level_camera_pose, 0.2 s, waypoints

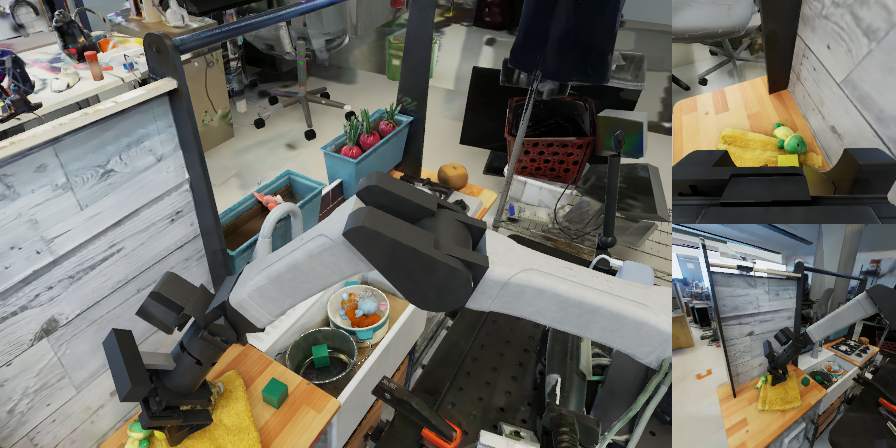R -236 631 349, -60 73 -33, -54 -6 84, 55. Camera 777, 0 61 79, 100 0 0
R441658337440573467446494584055

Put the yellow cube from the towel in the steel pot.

R440658338439572468448493585055
